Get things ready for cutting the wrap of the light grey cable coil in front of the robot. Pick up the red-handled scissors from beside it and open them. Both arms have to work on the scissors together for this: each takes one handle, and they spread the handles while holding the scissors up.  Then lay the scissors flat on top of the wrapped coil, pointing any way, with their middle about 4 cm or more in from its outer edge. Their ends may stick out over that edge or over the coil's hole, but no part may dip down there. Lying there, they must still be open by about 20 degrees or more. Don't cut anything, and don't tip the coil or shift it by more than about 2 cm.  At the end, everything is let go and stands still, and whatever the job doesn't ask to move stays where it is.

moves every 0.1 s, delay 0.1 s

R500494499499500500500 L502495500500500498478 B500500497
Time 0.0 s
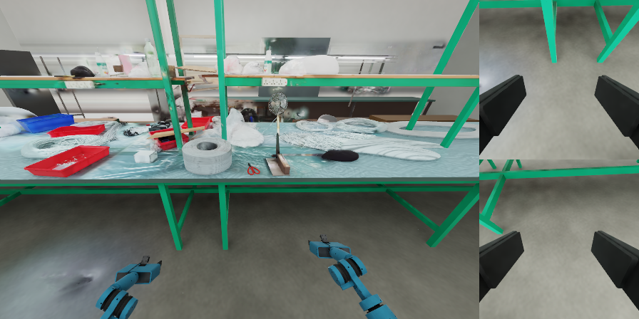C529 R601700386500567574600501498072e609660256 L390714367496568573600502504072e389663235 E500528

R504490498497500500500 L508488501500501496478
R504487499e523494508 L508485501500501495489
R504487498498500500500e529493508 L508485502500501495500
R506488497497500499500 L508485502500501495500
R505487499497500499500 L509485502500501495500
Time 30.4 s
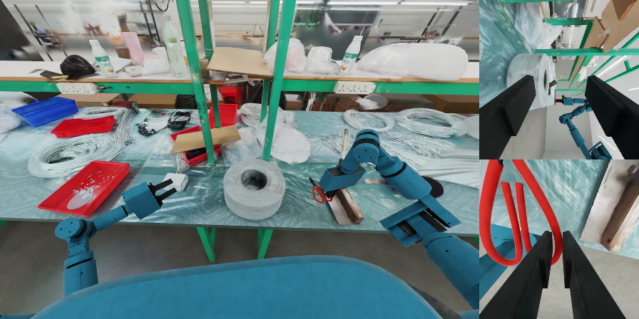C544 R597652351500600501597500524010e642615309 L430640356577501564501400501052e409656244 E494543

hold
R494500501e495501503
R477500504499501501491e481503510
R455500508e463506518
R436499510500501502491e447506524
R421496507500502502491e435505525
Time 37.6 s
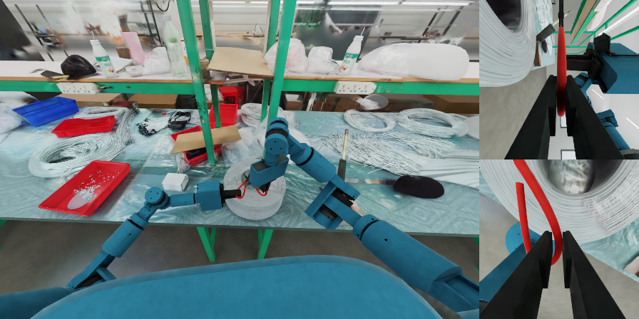C544 R526642352497600502585501552010e581611325 L501641347599500514500400501007e392648269 E494543

hold
hold
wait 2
L500500500500501500523
L500500500500501500523
L500499501500500500515
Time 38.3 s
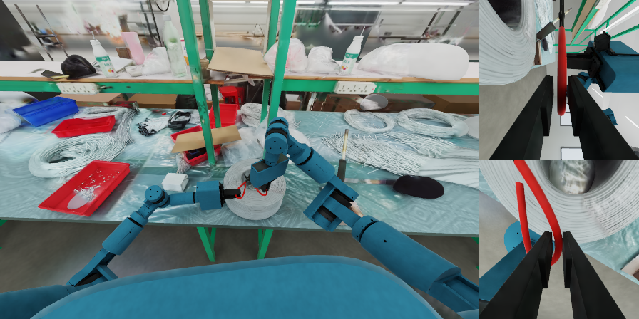C544 R526642352497600502586501551010e580611324 L501642347599501513500400501028e391647270 E494543

hold
hold
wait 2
R500501500 L494500499500500500514
L488500498500500500514
R500501500 L486501499500500500506
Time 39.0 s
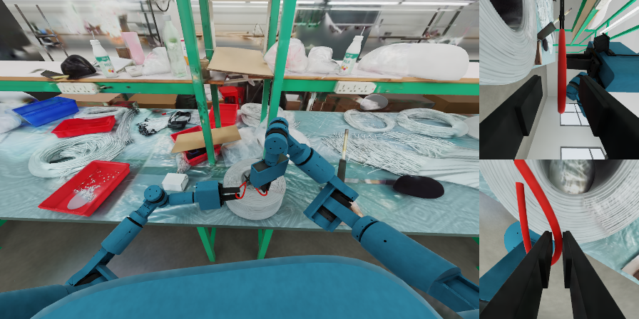C544 R526642352497600502586501551010e580611324 L499642348599501513501400501040e391647270 E494543

R500502500 L486500499
R500502500 L486500499
L490500499
R500507501 L490498499
R500512501 L487497498
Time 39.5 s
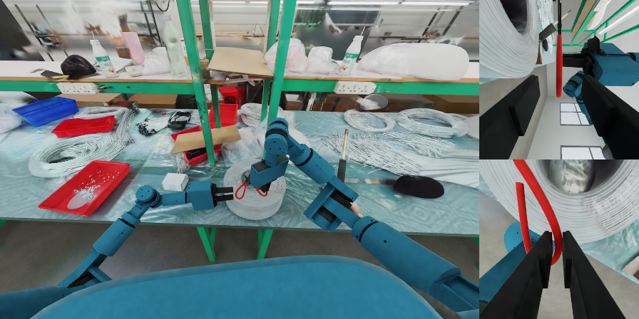C544 R526643352497600502586501551010e580612324 L493641347599501513500400501043e386647269 E494543

R501514501 L486497499
R501513501 L487497499
R501512501 L489497499
R501510501 L490498499
R501509500 L491498499
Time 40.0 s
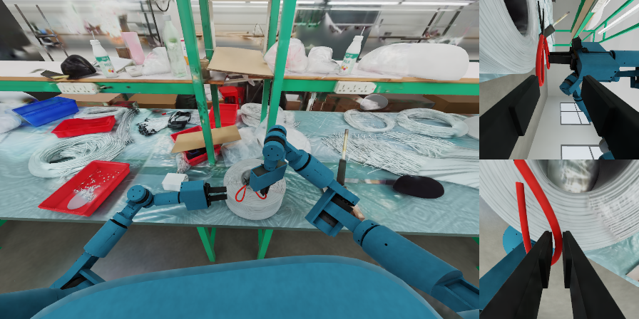C544 R526650353497600502586502551010e582615322 L486640346599501513500400501043e381647267 E494543

R500508500e498507495 L492498499
R500508501e498506495 L493498499
R500507500 L493498499
R500506500 L494498500
R500506500 L495498500
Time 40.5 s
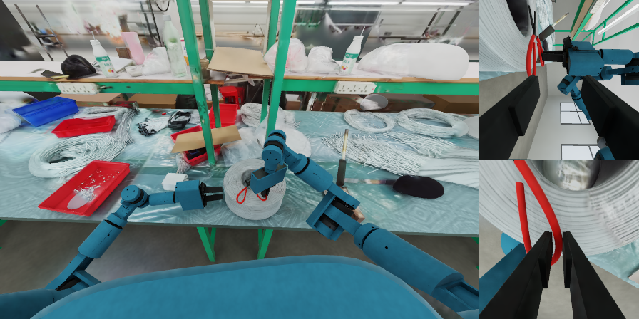C544 R527654353497600502586501551010e583618320 L482639346599501513501400501043e379647266 E494543

R501504500 L496499500
R501504500 L496499499
R500504500 L496499499
R500504500 L496499500
R500504500 L496499500
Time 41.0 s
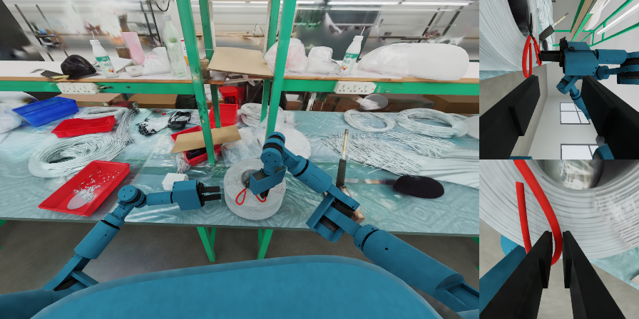C544 R526656353497600502586502551010e583619320 L480638345599501513500400501043e377646266 E494543

R500503500 L497499500
R500503500 L498498500
R500503500 L498499500
R500503500 L497499500
R500502500 L497499499
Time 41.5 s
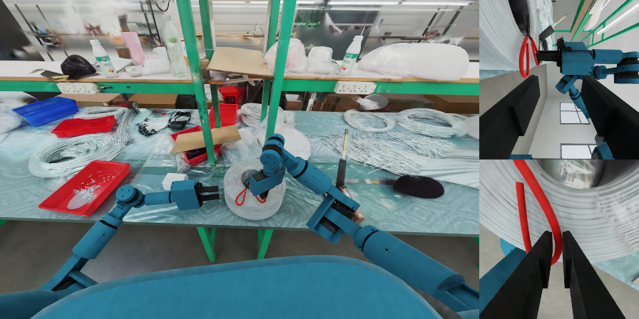C544 R526657353497600502586502551010e583619319 L479638345599501513500400501043e376646266 E494543

R500502500 L497499499
R500503500 L498499500
R500503499 L498499500
R500502499 L498499500
R500502500 L497499500
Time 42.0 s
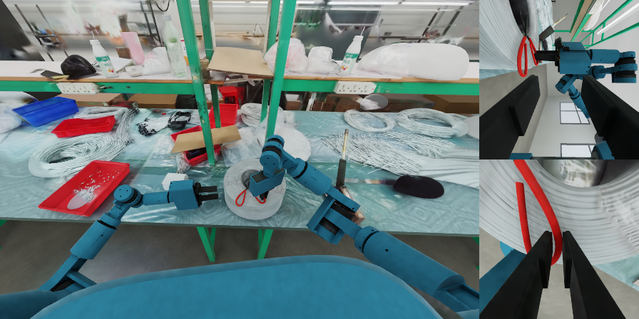C544 R526659353497600502586502551010e583620319 L477638345599501513500400501043e375646265 E494543

R501503500 L497499500
R501502500 L498499500
hold
hold
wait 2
R500500500500500500514
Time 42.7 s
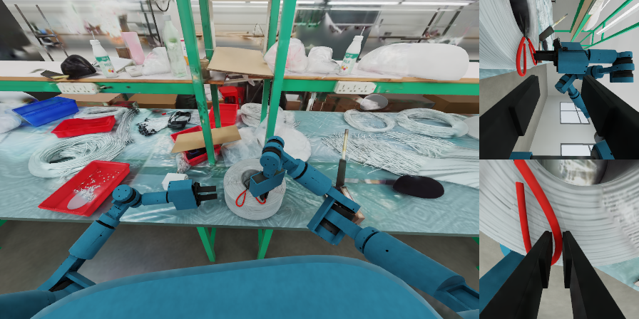C544 R526659353497600502586502551010e583620318 L477637345599501513501400501043e375646265 E494543

R500500500500500500510
hold
hold
hold
hold
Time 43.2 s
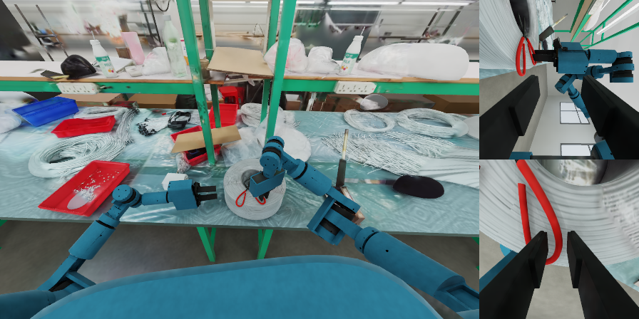C544 R526659353497600502586502551019e583620319 L477637345599501513500400501043e375646265 E494543

hold
R500494500
R499488500
R499485501
R500485500
R500485500
R499485500
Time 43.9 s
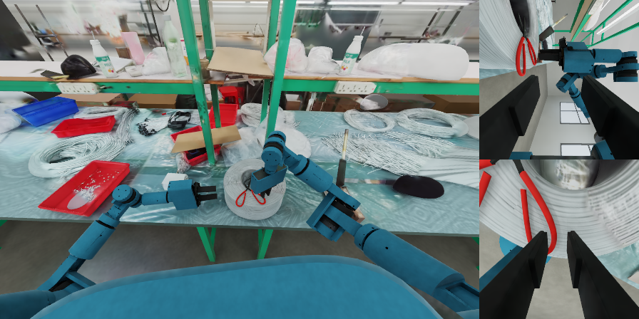C544 R528654354498600502586501551019e583618320 L477637345599501513500400501043e375646265 E494543

R499485501
R499485501
R500490500
R500491498500500500523
R500488496500500500523
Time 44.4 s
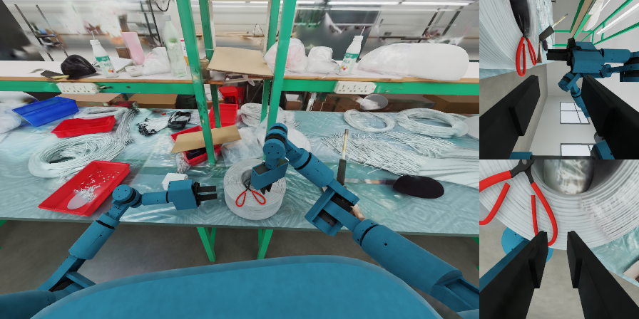C544 R528648354498600502586501551025e581614322 L477637345599501513500400501043e375646265 E494543

R500486496500500500512
R500486496
R500486496
R500486496
R500486496
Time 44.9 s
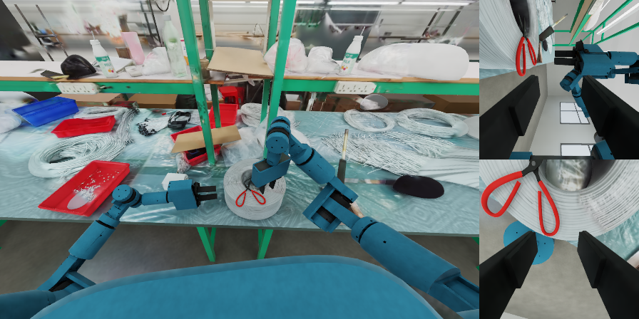C544 R528640351498600502586501551042e580612324 L477637345599501513500400501043e375646265 E494543

R500486496
R499491498
R499497500
hold
hold
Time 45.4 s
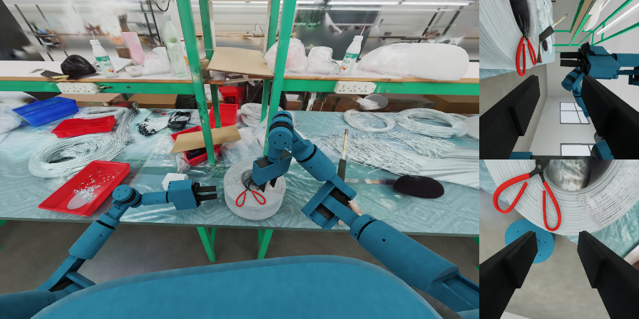C544 R528636350498600502586501551042e578610325 L477637345599501513500400501043e375646265 E494543

hold
hold
hold
hold
hold
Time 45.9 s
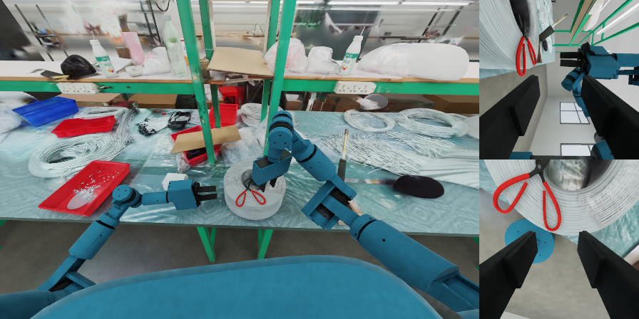C544 R528636350498600502586501551042e578610325 L477637345599501513500400501043e375646265 E494543

hold
hold
hold
hold
hold
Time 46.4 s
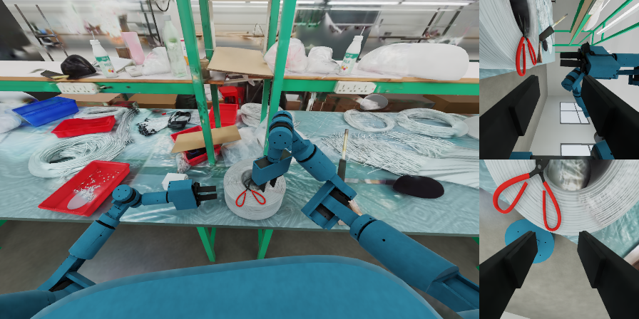C544 R528636350498600502586501551042e578610325 L477637345599501513500400501043e375646265 E494543

done
